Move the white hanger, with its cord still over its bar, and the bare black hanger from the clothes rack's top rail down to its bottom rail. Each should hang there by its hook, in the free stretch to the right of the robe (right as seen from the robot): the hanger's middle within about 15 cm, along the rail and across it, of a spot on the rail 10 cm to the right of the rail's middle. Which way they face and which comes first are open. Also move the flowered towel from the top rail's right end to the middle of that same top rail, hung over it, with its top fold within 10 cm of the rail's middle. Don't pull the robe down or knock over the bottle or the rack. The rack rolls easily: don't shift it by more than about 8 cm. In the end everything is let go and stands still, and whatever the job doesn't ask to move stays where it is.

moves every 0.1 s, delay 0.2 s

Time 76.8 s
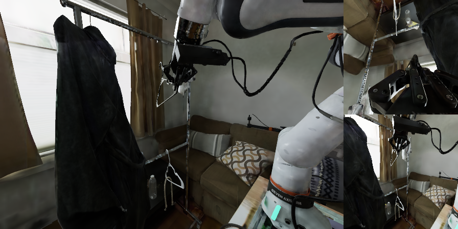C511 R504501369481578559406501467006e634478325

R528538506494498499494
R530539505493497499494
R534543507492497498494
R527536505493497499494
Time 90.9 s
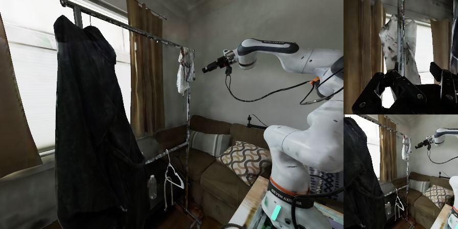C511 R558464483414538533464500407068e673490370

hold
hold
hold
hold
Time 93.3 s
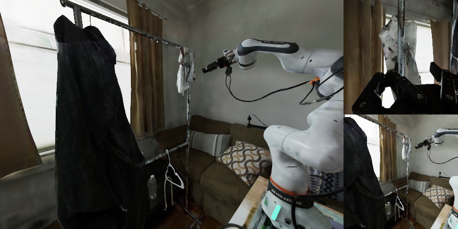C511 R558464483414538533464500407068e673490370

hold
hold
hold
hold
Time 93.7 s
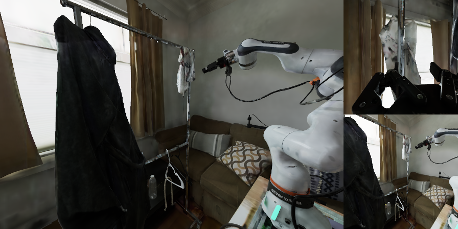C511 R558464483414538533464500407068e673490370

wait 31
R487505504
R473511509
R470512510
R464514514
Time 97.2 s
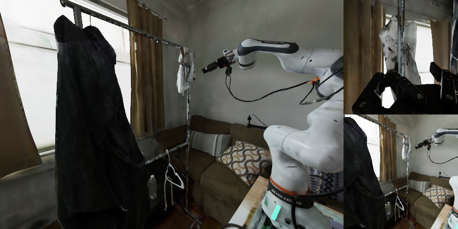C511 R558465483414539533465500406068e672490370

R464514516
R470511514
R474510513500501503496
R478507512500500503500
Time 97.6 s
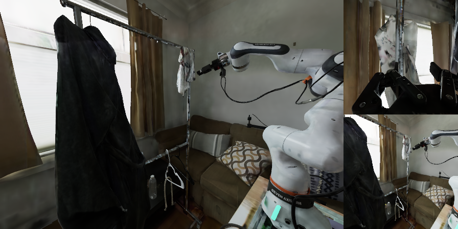C511 R548469485414540532465501406068e668488373

R484504510500500504500
R486503509500500504500
R487502509500500504500
R487502508500500503500
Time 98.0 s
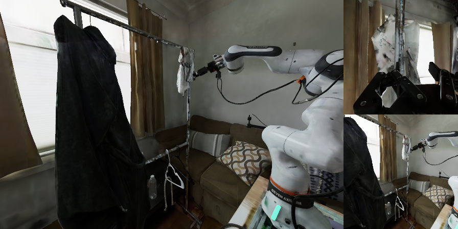C511 R542472487415540533465501406064e665486376

R488501508500500503500
R491499507500500503500
R493497506500500503500
R496496505500500503460
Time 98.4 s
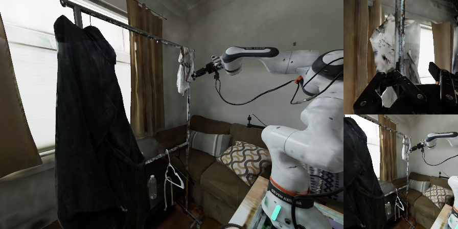C511 R539473488414540533465501406064e664486378

R496496505500501504460
R496497505500500504460
R496497504499500503460
R497499503499500502460
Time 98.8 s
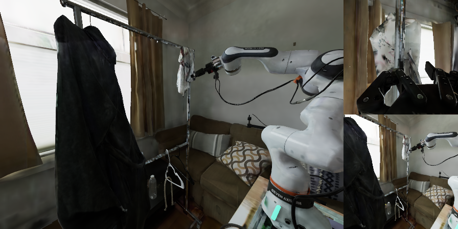C511 R539473489414540533465501406046e663486378

R498499502500500502469
R499499502500500501478
R500499501500500501482
R500499500500500500482
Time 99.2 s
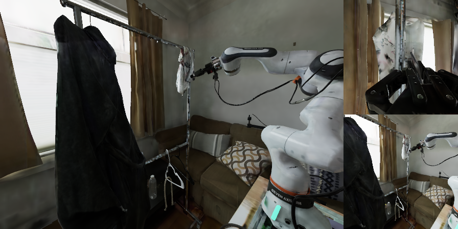C511 R538473489414538533465500406017e663486379

R500499500500500500482
hold
hold
hold
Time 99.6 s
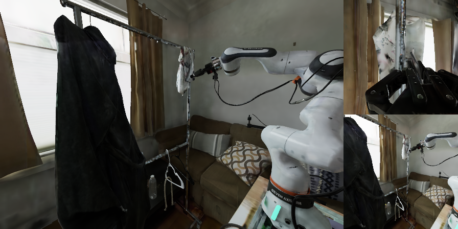C511 R538473490413538533465500406017e662486379

hold
R498495497
R496491495
R496491495
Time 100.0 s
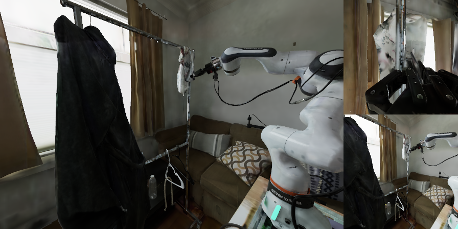C511 R538473490413538533465500406018e662486379

R497494495
R498497496
R499499496
R500499496
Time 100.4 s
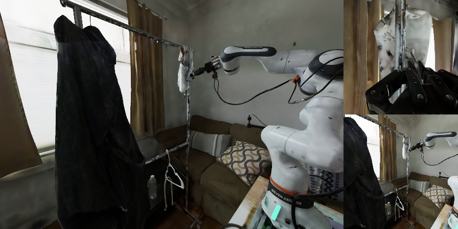C511 R537471489413537533465501406017e662485379

R500499496
R500499496
R500500497
R501500498
R502501499
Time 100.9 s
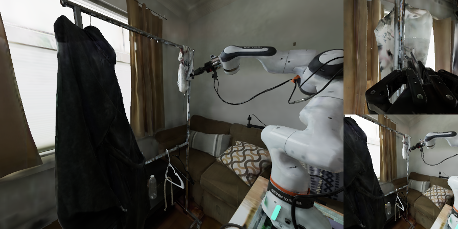C511 R537470489413537533465501406017e661485379

R502501499
R502501500
R502501500
R502501500
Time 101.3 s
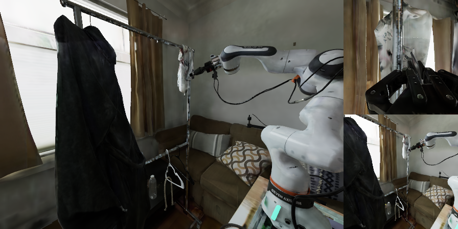C511 R536470488413538532465500406017e661485379

hold
hold
hold
hold
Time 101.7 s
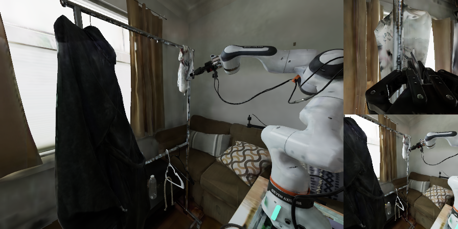C511 R537470488413538532465500406017e661485379

hold
R489501490
R478501480
R469502472
R464503469
R464503470
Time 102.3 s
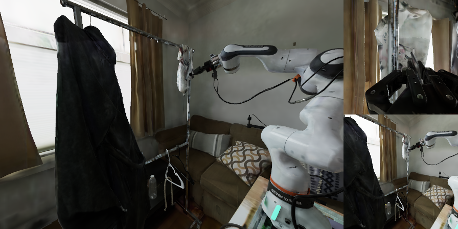C511 R534470485413538531466499406017e661484378

R466504472501503501490
R467503473501503501490
R467502472502502502490
R468501472502502502490
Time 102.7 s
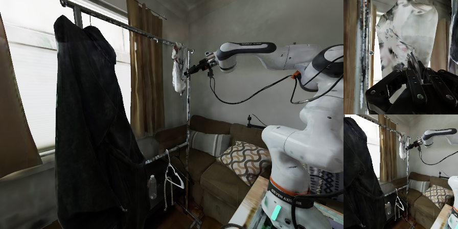C511 R523470474413540531466499406017e657482375

R468501472502502502490
R468500471502502502490
R469499472502502502490
R469498472502502502490
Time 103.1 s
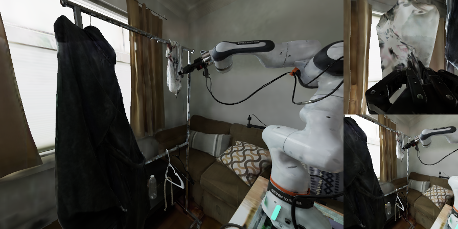C511 R512471464414540531466499406017e653479372

R469498472502502502490
R470497472502502502490
R469497472502502502490
R469496472503502502490
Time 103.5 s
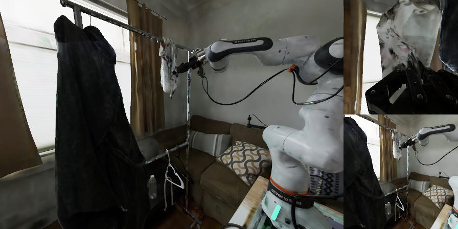C511 R501471454414540531466499406017e648477369

R470495473503502502490
R480495482503502502490
R483496485503501502490
R486496488503501503490
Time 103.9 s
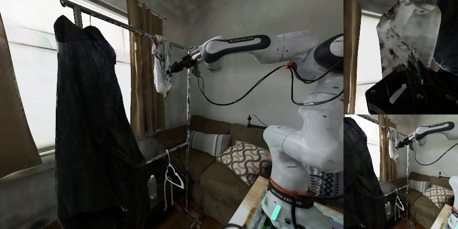C511 R491472444414541531466498406017e643475366

R487495488503501503490
R489495488504501503490
R491496490504501503490
R494497492504501503490
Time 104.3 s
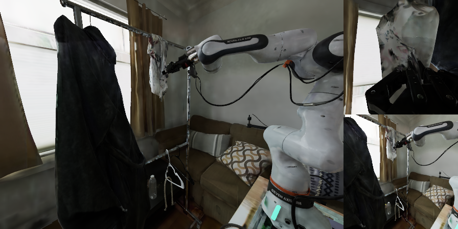C511 R486474439414541531466498406017e639474364

R496498493503501502490
R497498493503501502490
R497498493503501502490
R496498492503501502490
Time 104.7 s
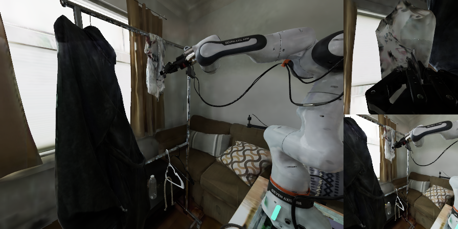C511 R483475437414541531465498406017e637473364

R497498493504500502490
R499497495504500502490
R501495497504500503490
R503494498503500503490
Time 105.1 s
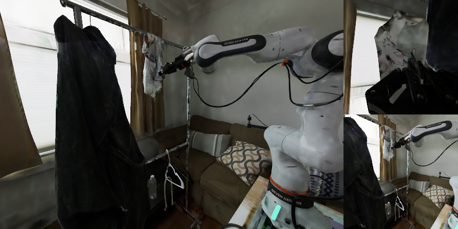C511 R481476435414541531465498406017e636473363

R503493498503500503490
R503493498503500503490
R503494498503500502490
R504495497
